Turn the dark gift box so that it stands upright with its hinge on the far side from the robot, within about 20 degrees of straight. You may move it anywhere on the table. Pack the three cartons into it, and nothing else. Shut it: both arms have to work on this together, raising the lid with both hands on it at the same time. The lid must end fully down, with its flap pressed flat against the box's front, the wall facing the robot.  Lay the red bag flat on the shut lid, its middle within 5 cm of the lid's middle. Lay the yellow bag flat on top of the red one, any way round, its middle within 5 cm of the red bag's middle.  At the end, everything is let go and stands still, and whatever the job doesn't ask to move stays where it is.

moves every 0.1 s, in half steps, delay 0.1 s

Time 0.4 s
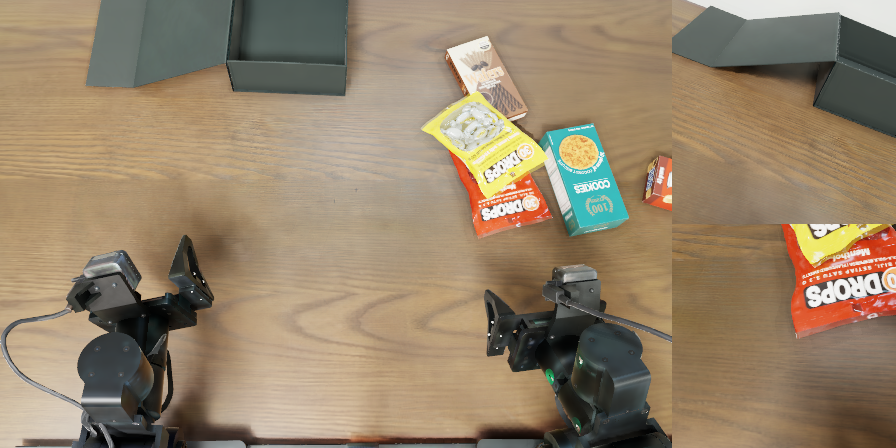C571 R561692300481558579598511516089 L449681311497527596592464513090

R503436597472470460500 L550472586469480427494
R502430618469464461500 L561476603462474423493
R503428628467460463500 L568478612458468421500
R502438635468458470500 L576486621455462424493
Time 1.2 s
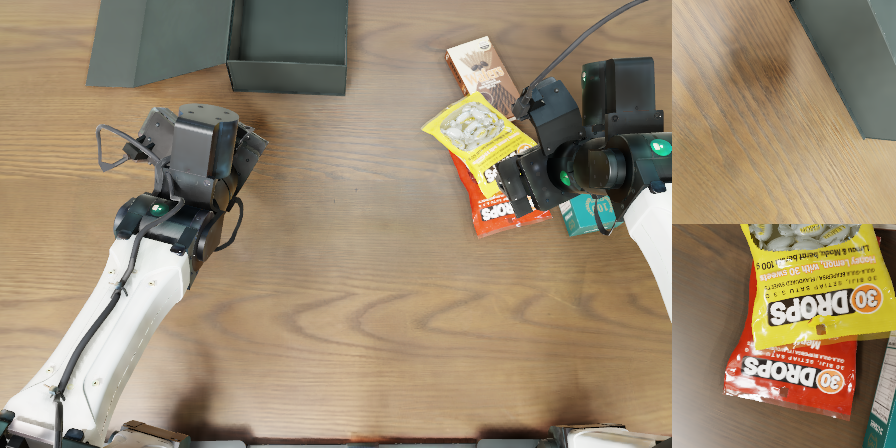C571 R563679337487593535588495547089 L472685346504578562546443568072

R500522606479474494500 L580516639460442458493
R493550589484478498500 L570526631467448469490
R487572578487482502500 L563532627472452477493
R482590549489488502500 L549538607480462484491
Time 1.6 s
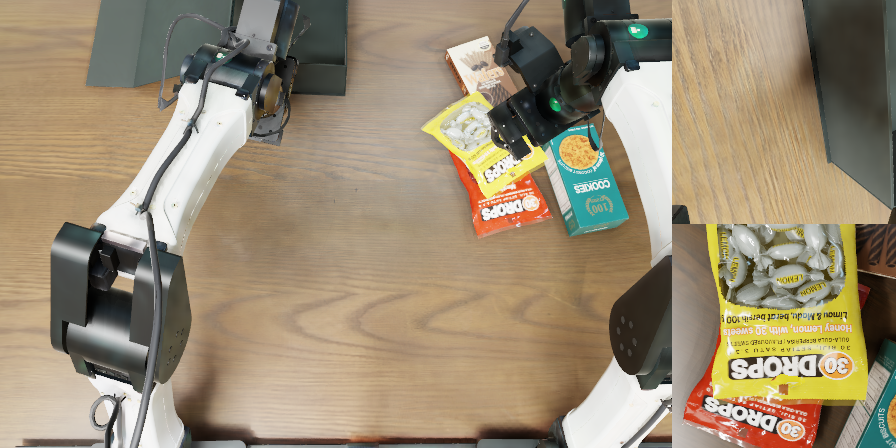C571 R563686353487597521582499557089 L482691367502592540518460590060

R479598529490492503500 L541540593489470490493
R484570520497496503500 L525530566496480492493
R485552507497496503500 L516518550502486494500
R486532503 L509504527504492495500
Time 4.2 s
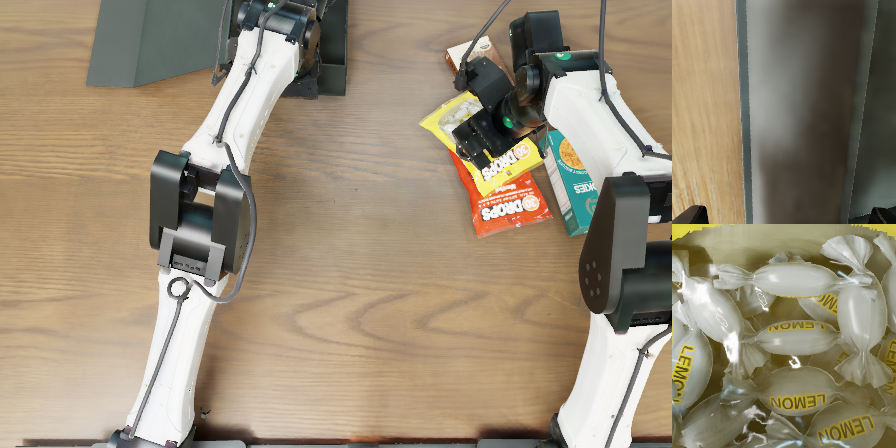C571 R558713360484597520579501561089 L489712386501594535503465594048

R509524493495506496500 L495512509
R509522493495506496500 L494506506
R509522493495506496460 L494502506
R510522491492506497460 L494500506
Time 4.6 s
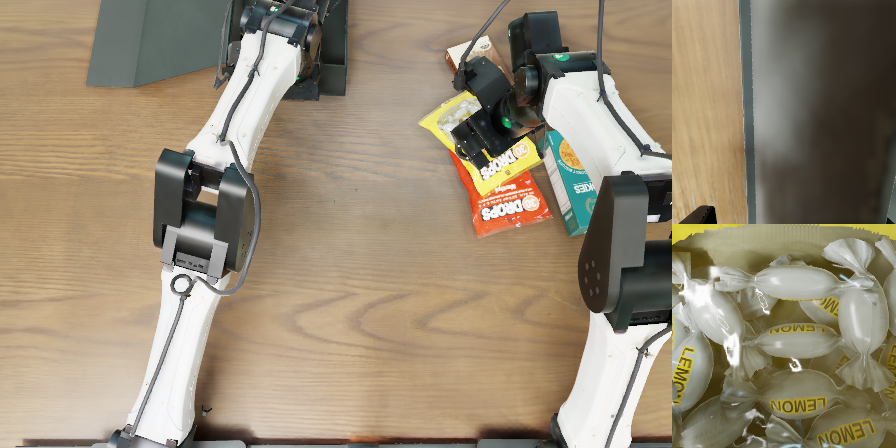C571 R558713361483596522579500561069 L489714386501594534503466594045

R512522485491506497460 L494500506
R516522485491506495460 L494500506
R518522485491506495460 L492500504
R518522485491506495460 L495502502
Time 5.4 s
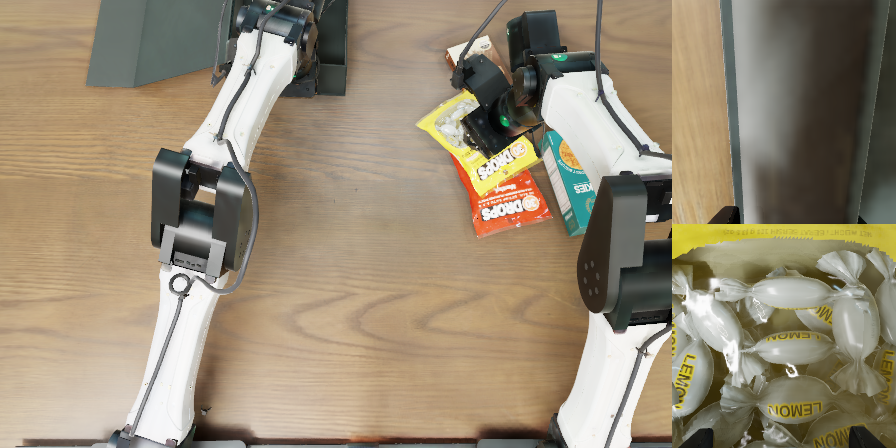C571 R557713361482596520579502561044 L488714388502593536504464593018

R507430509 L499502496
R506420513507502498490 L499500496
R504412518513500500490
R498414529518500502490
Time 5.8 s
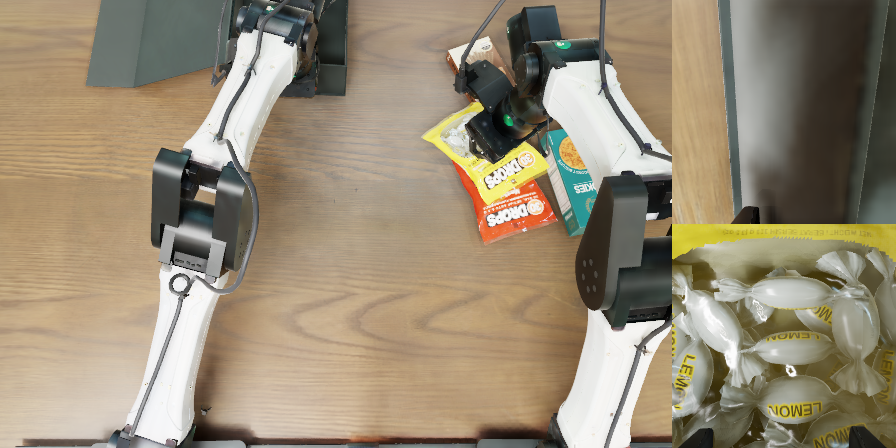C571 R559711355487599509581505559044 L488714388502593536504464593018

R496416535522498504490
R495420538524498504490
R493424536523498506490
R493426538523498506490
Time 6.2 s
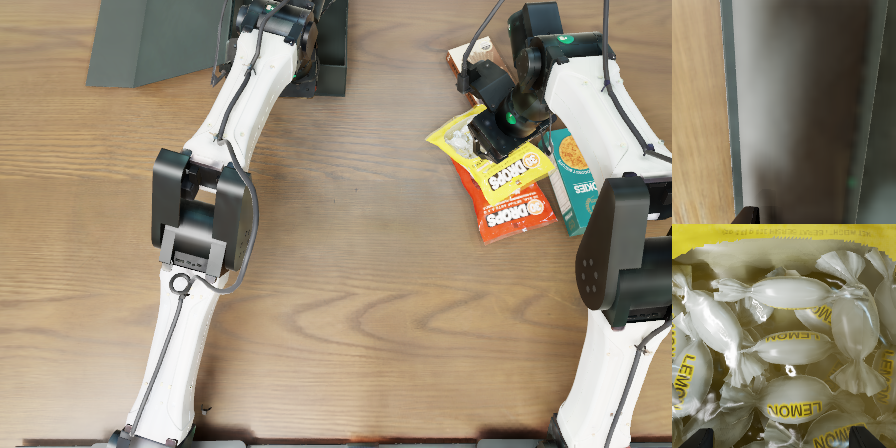C571 R559709355488599508581505559044 L488714388502594535504465593018

R493426538523498506490
R492426540523498506490
R493428538523498506490
R494438530521498506490
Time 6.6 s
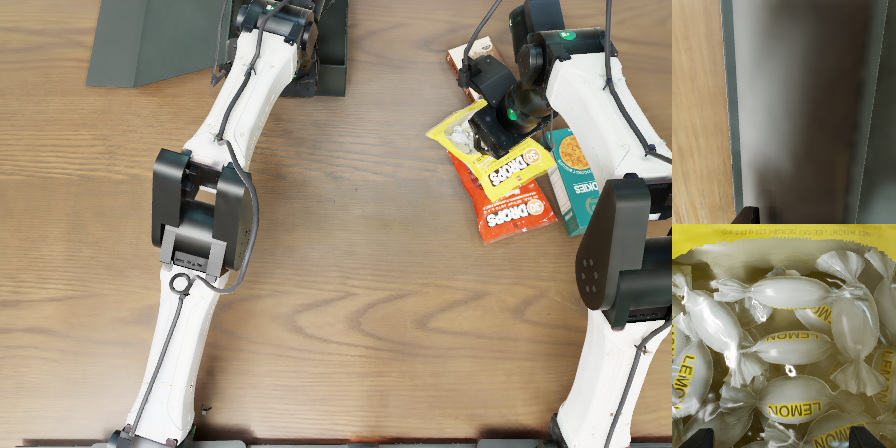C571 R559706357488599512581503559044 L488714388502594535504465593018

R494452517515498505490
R493458512513496505490
R492470510509496503490
R494486506506498502490
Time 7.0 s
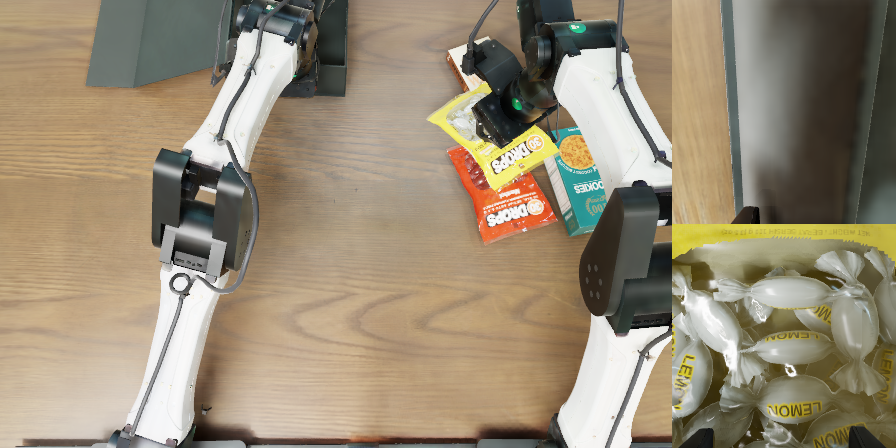C571 R559701359486598517581501559044 L488714388502594535504465593018

R497498503
hold
hold
hold
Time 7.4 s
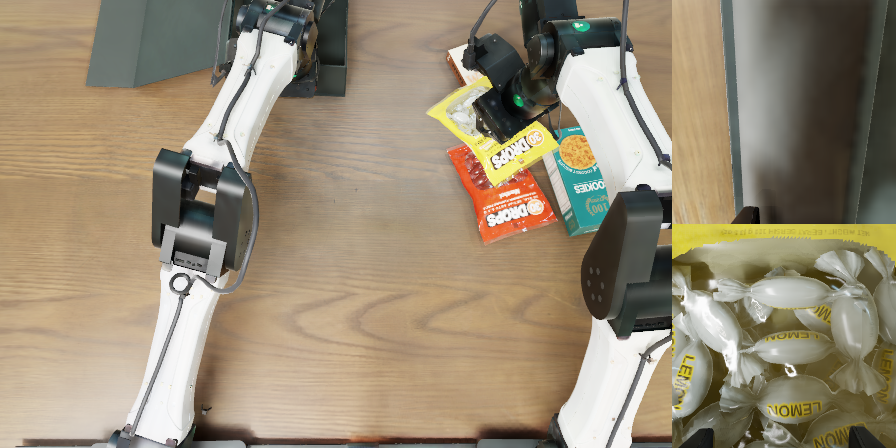C571 R559700360485597519581501559044 L488714388502594535504465593017

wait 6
R494498481500496500490 L502498482496500499495
R487494466500490500490 L507494464491500497495
R481492434499486502490 L509496429482506498493
R475490417499484502490 L511496404473512499495
R467492386499478502490 L501494392468522499500
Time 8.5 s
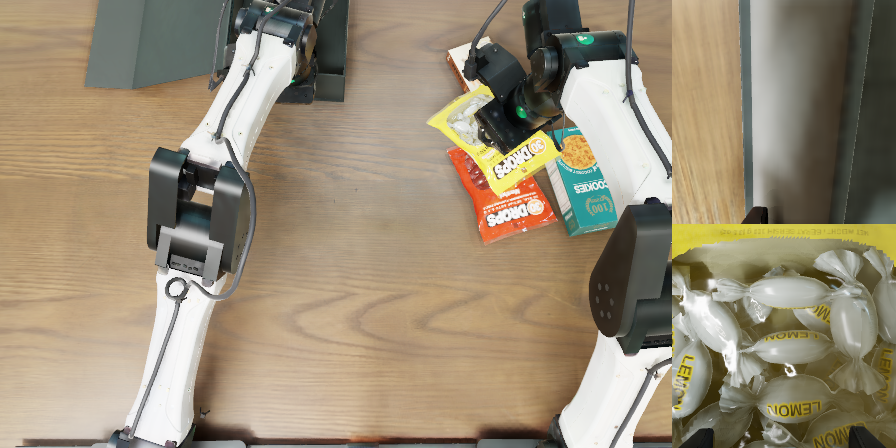C571 R558699352485597519578500562044 L487714381500596529505471596011

R462494369497476501490 L488492392469530497500
R463500355496474501490 L479490393468536499500
R464506353498474499490 L475488391468540501500
R464518351498474499490 L473484397471546502489
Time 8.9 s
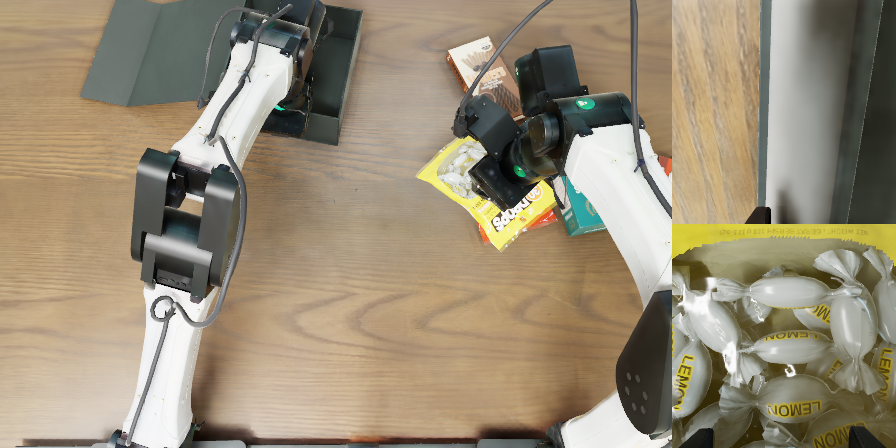C571 R553696329482597518570500572044 L485716363500600509521491597011

R500500500500500500490 L500500500500500500489
R500500500500500500490 L500500500500500500500
R503508510 L502498511504496499500
R501518473492500497490
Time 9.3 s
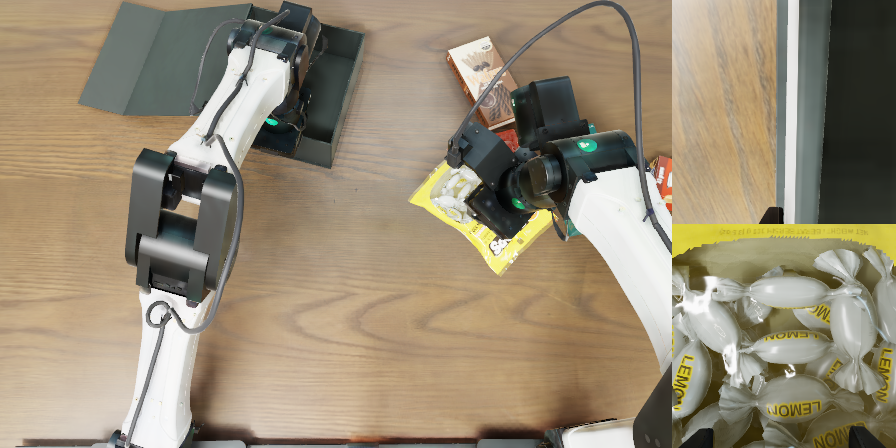C571 R551695325480596521567498574044 L483717358499600503527497596003

R499514485494500498490
R498514487494498498490
R498516487492498497490
R498514487492500497490
R498512489494500498490
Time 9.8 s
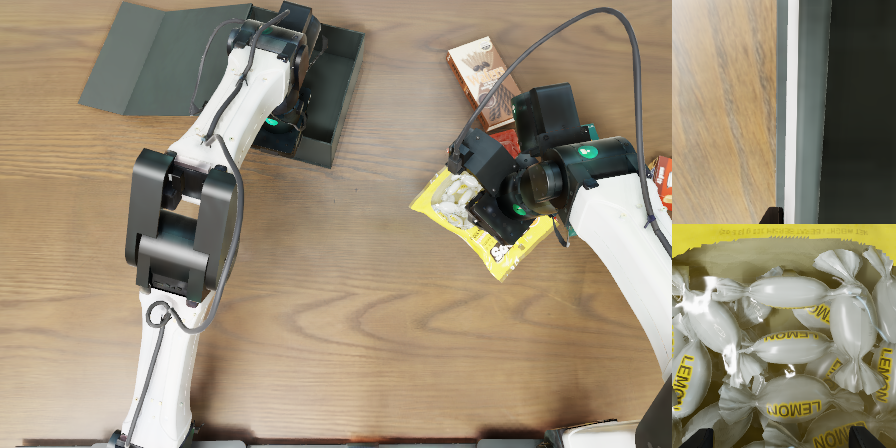C571 R551695324480596520567498574044 L483717358499600503527497596003

R502512490
R502508494
R503504499
R503504499
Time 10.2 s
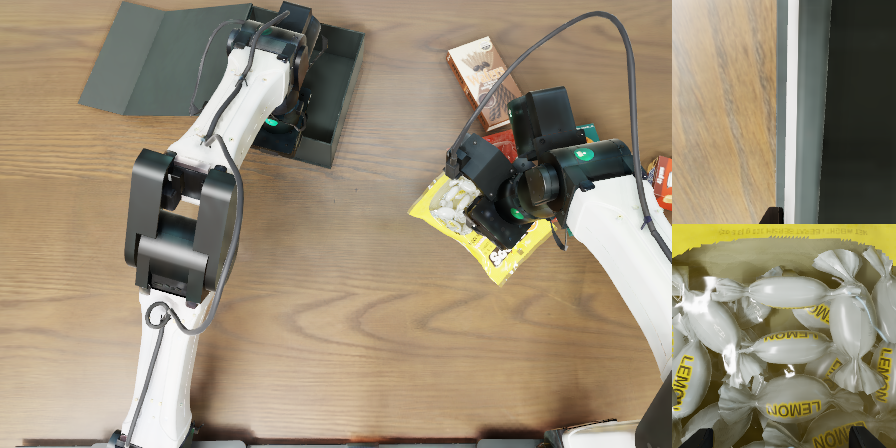C571 R551696323481596519566499575044 L483717358499600503527497596003

hold
hold
R499506485499498497490 L497486490497502497497
R494508468499496497490 L496472482493504495497
R490510445499492497490 L493478449492518497497
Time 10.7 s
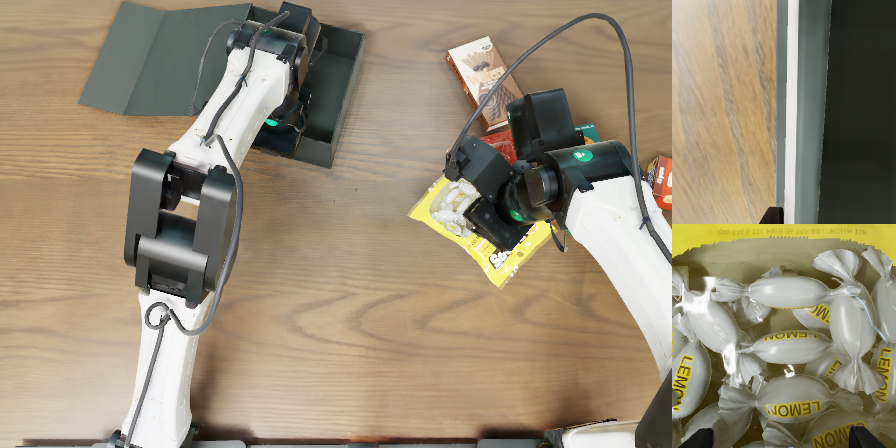C571 R551698320482597516566500575044 L483717358499600503528497596003

R488502434502490501490 L492484421493532495497
R483506417502486501490 L481486406495546496497
R480514403500484500490 L472486407497554497497
R481528412497484501490 L470486413495564496497
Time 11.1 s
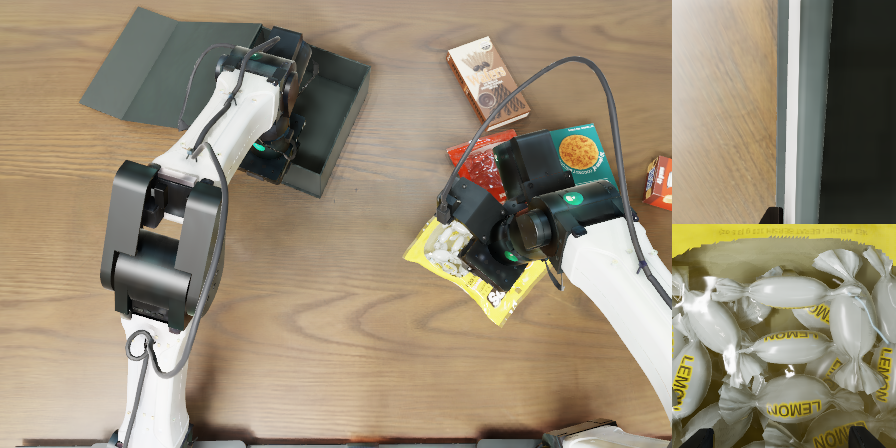C571 R548701305481598512559502580044 L479716345498600501545500589003

R484536426499488502490 L470486417495570496497
R491556454497494501490 L474488435498572495497
R496570469494498498490 L480488444498576495497
R501568485 L489488460498578495497
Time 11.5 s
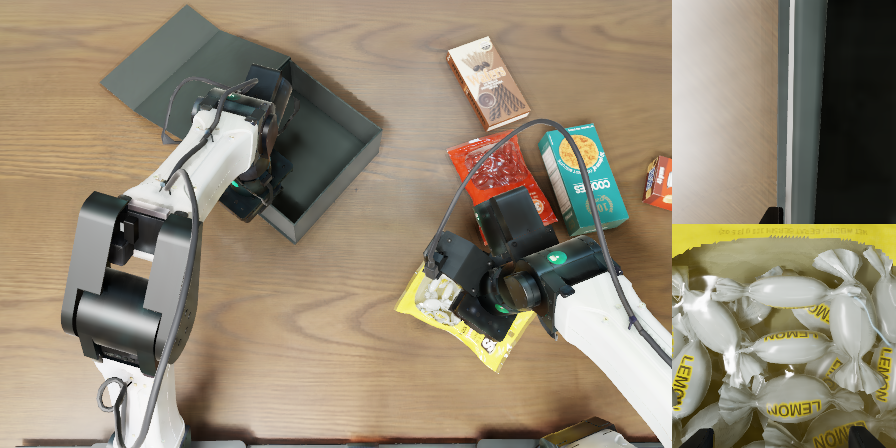C571 R546709295481598510555503584044 L473717333498600501571501570003

R503566491 L496490471498580495497
R500546500500500500490 L505494493498582495497
R497530508504500501490 L512500509497582497497
R499520502 L517500517495576496497
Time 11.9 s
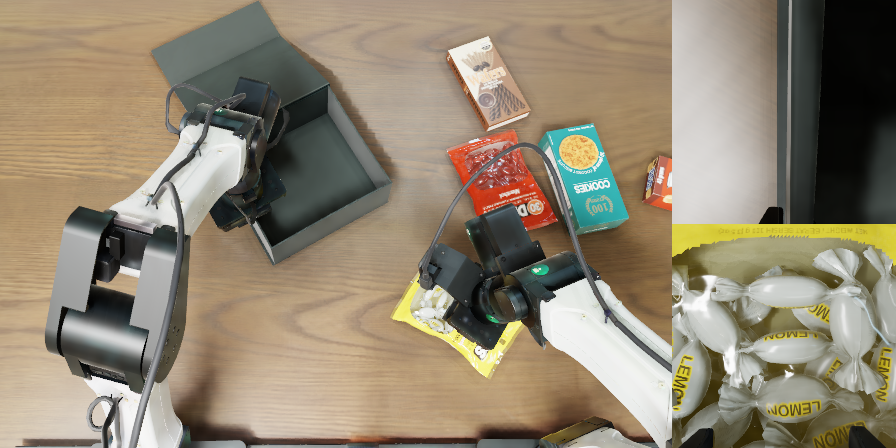C571 R546717296480597511555502584044 L471717331498600501591501541003

R503518497 L521498525495570496497
R505516493 L521500525495556496497
R505516493 L519500519497544497497
R505516493 L517500511497528497497
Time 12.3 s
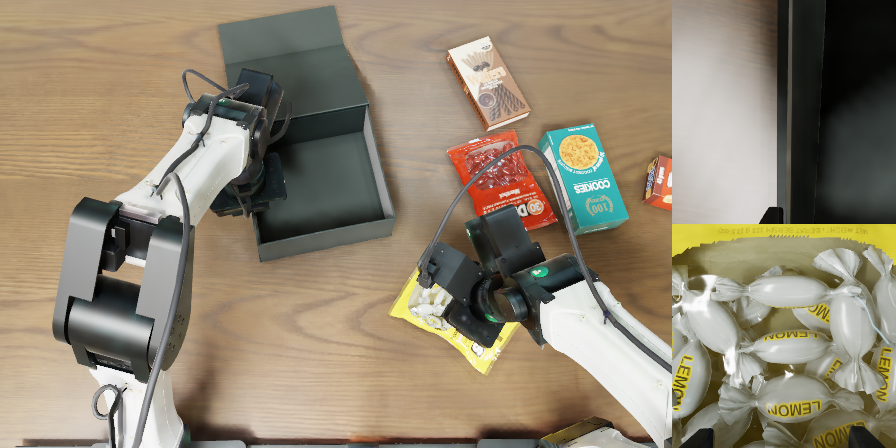C571 R545717296480597512555501584044 L473717334499600501599501516003

R505516493 L515500505497520497497
R505514493 L514500503497514497497
R505514493 L514500503495510496497
R505512493 L514500503495510496497
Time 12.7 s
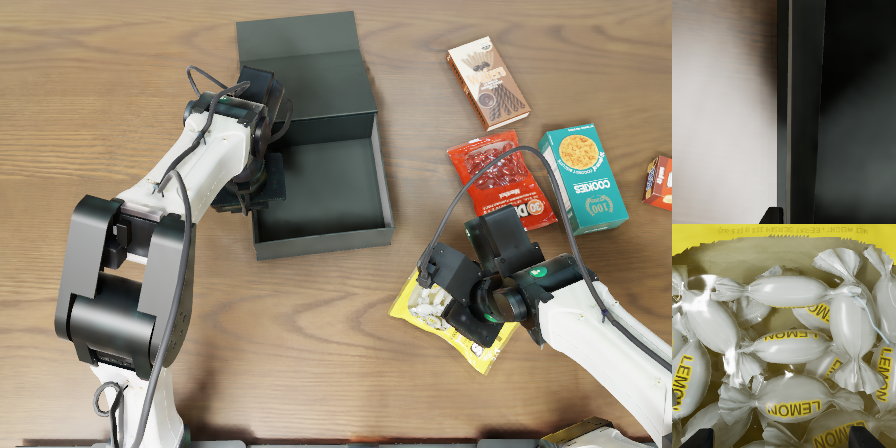C571 R545718296479597512555502584044 L473717334499600501599501511003

R505510493 L514500503497508497497
R505508493 L512500502497506497497
R505508493 L511500500
R505506493 L509500499
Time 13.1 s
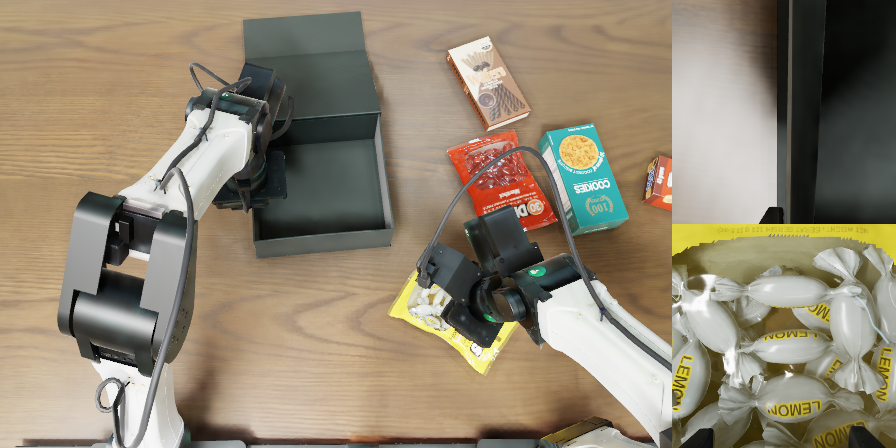C571 R545718296479597511555502584044 L473717335499600501600501508003

R505506493 L508500496
R505504493 L506500496
R505504493 L506500496
R504504495 L503500497
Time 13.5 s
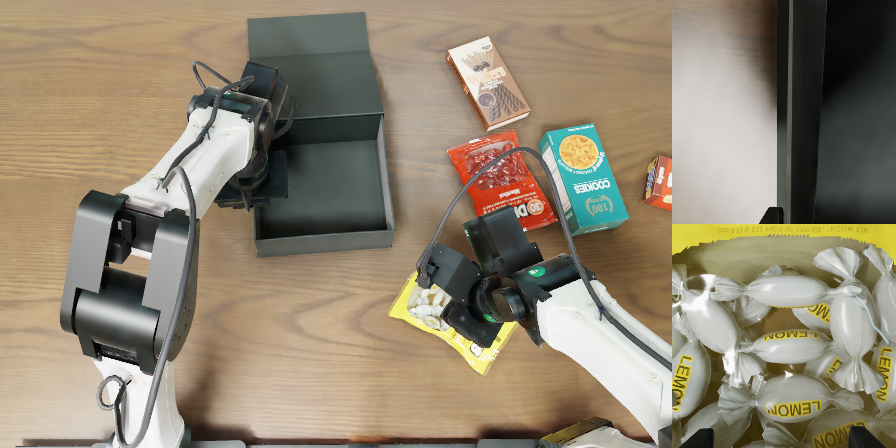C571 R545718296479597511555502584044 L474717335499600501600501507003

R504504495
R504504495
R504504495
R504502495
R504502495
R504502495
R502502494
R502502494
R504502495496500499540 L503500499501500498532
R504502495498500499540 L503500499500500500532
R501500498498500499538 L497500501502500501520
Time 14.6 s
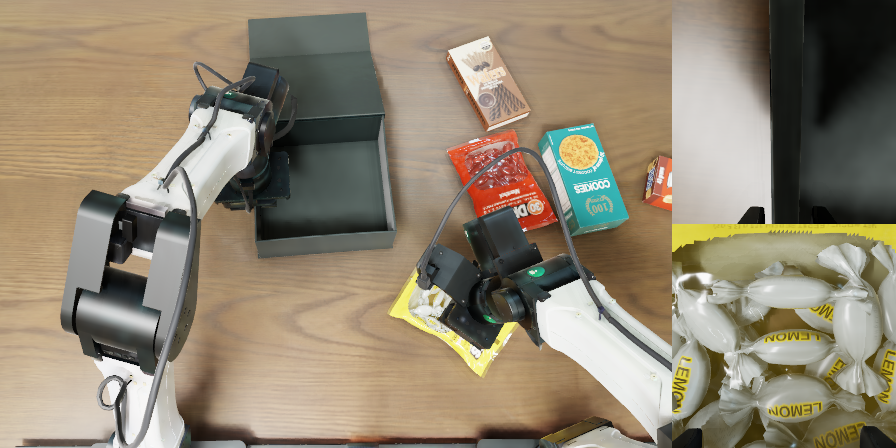C571 R546719295480598509555503584081 L476717334502600499600498506033

R499494504502500501508 L487500506
R498494506 L485500505502498505500
R497492509 L486500503
R497492509 L490500503
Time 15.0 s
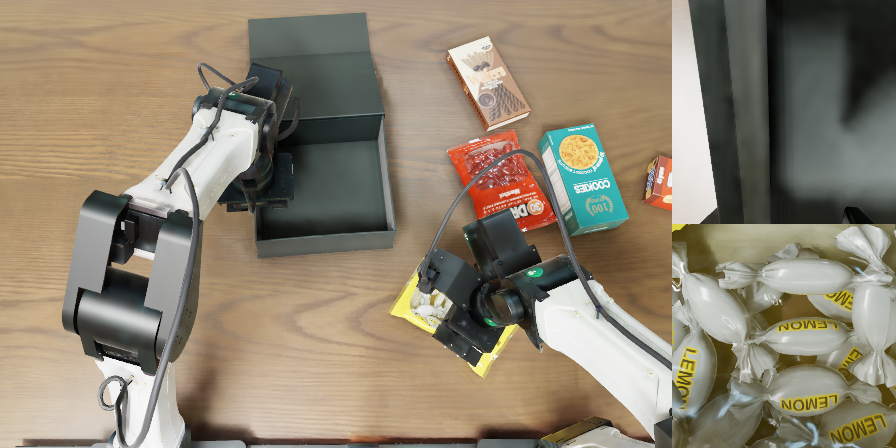C571 R546720294481598508555504583089 L476717334502600499600498506034

R497492509 L490500503
R494464523509500503500 L494472506504498501500
R493436538515500505500 L497444508506498500500
R490406545517498506500 L505410510508498495500
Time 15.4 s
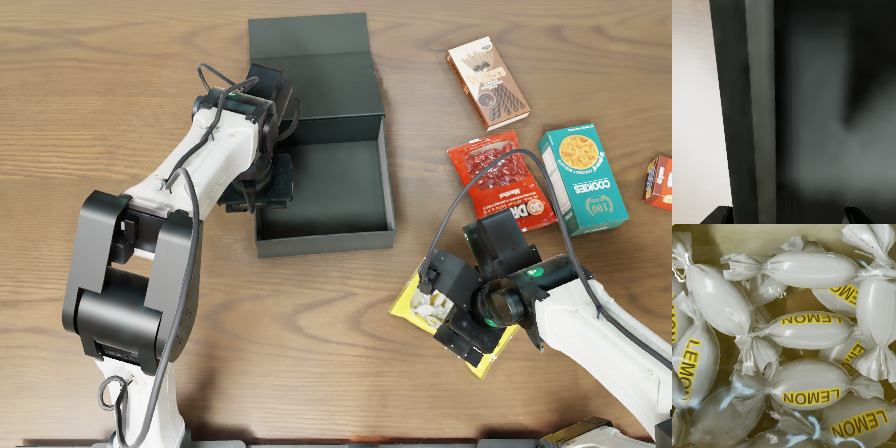C571 R547718293482598506555505583089 L475716333500600496600500506034

R489386549521496507500 L512380519513496488500
R502394541519488507500 L511368529514486473500
R514408537517482506500 L507372539515474459500
R546436542510480502500 L493404555510458442500
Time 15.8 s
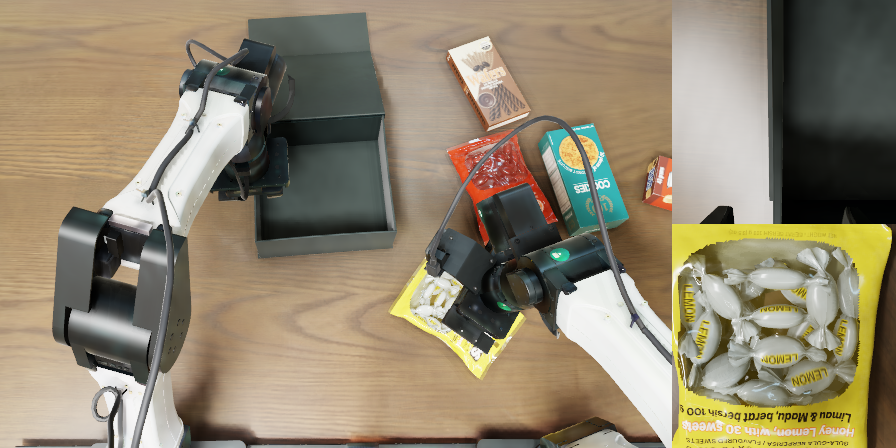C571 R549704297482598510554502584089 L475701335507600498599493511034

R570456553506478500500 L486430567508446431500
R600462566505478498500 L480456563503438420500
R617466572506476496500 L480476556498436416500
R630470576509474493500 L480484556496438411506
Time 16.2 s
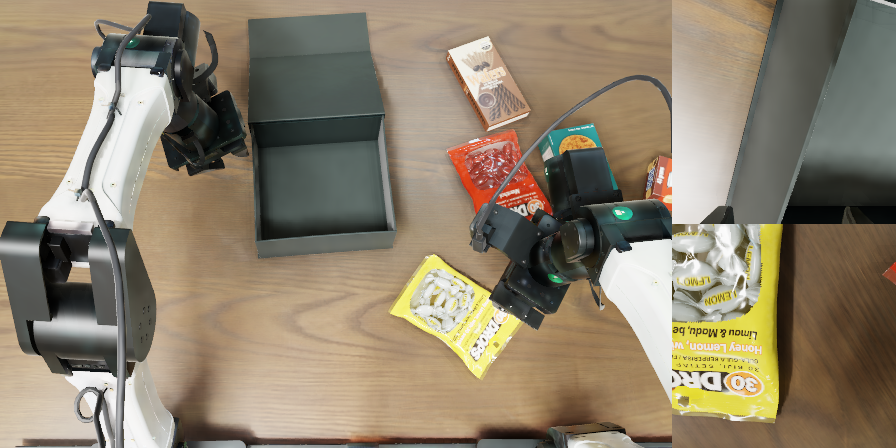C571 R566698305485599507552502585089 L466693346538592511583461539034

R638476577510474491500 L478490554495438409506
R643486575506474489500 L477500558498442410506
R646490574507474488500 L478506556498444412500
R646492572505474487500 L492526552496456422505
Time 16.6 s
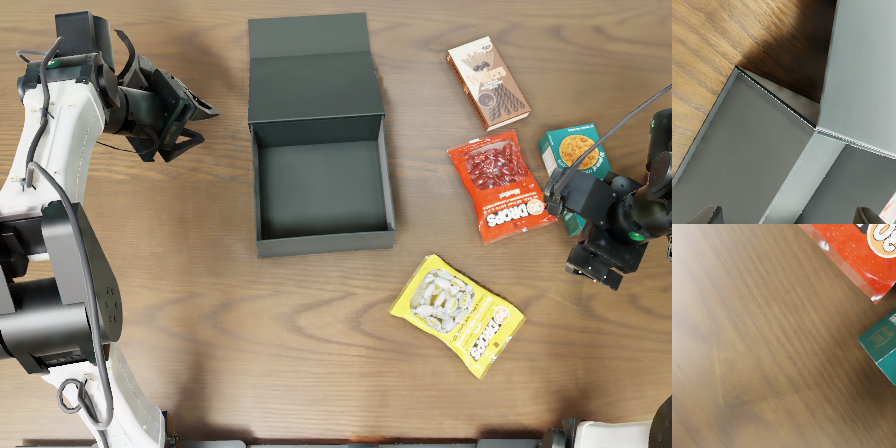C571 R590697316489599507548499588089 L458695359563570534546431555042

R647490570505476487500 L504544548493466432500
R649490571505476487500 L538552543494482447505
R649492571505478487500 L560554539493494459500
R648490568505480487500 L559538525493498472500
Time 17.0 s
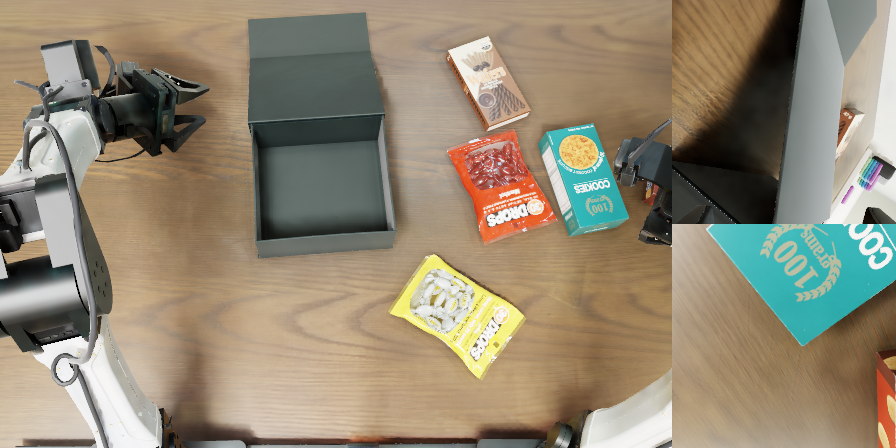C571 R615696328494600507541496591089 L457704371571551549520419555048

R644488567504482489500 L557526512492502480500
R624494562503484491500 L536510500492502487500
R605504557503486492500 L518504496493502489500
R568534541496488499500 L513500494495502490500
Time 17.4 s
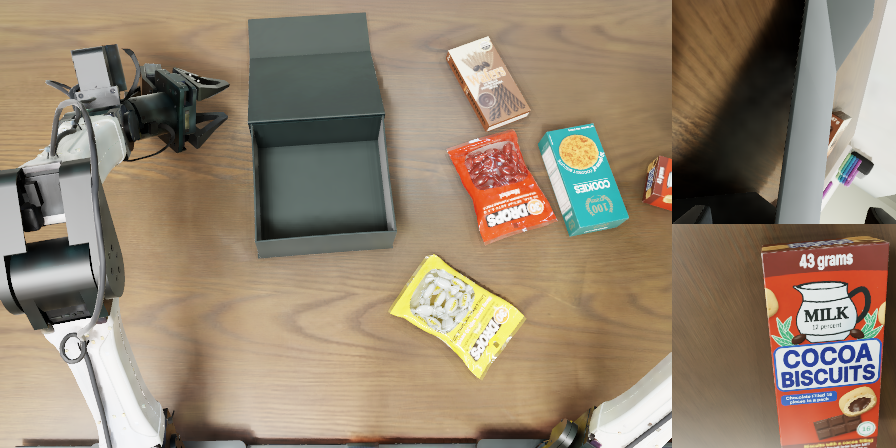C571 R636696337497600507536495593089 L463707373573548548516419557048

R542560530490492505500 L513500494496504492500
R520562516489494507500 L513500494498504493500
R511552510492496505500 L513498494498504493500
R508522507 L512498496498504493500
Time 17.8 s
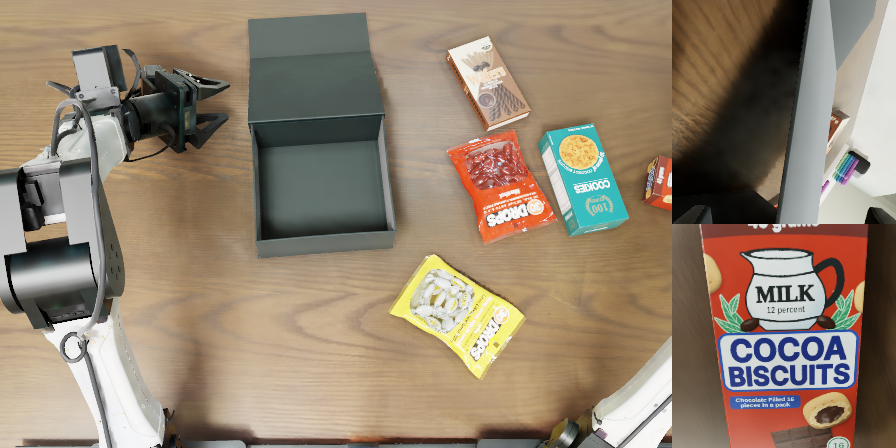C571 R640706340493600499534503594089 L463707373574547547515420558048

R507502509 L510500497
R507498509 L507500498
R506500506
R506498506
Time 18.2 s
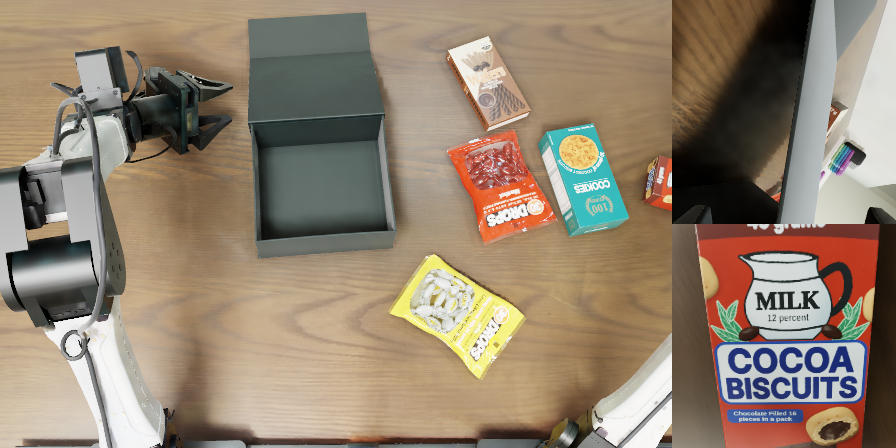C571 R641706340492600499534504594089 L464708372576546546514420558048

R506498506
R506500506
R503504503
R500506500
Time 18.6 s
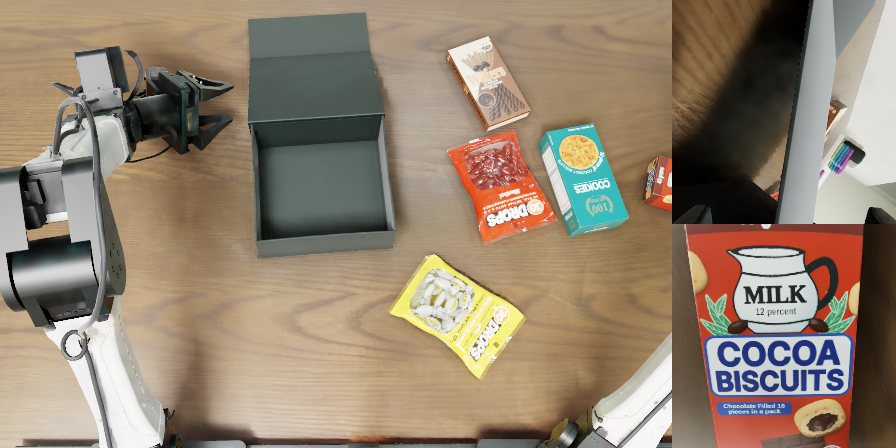C571 R641706341493600500533502594089 L464707372576546546513420558048

hold
hold
hold
R496510499502500501500
R491518495
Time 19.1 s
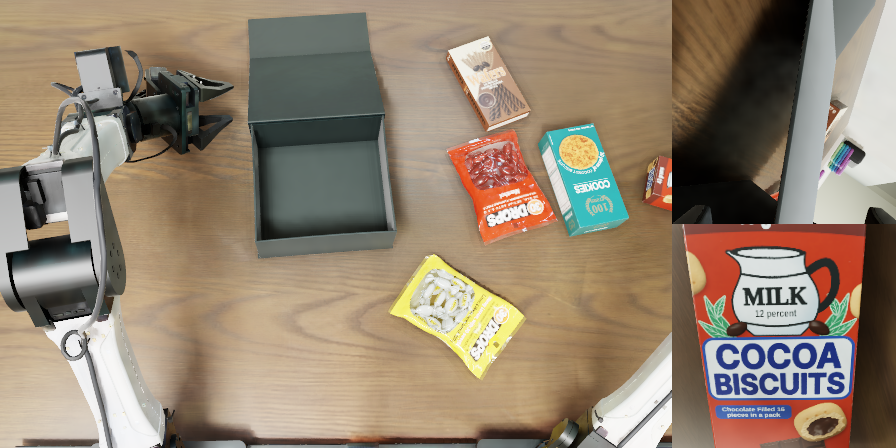C571 R641707341493600500533502594089 L464707372576546546513420558048

R486538491501498503500
R484538492
R486522497
R487506500
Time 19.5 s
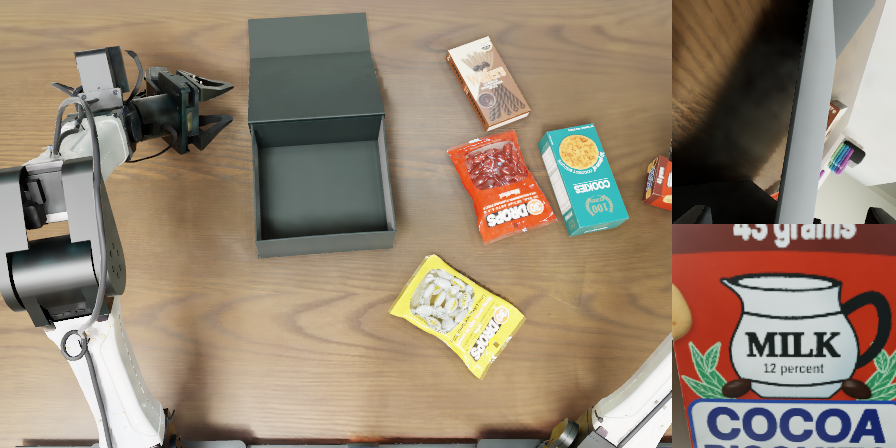C571 R640719339491599497533506594089 L464707372576546546513420558048

R495496507508500496500
R498496510510500497500
R500492513510500497500
R497492508507500498500
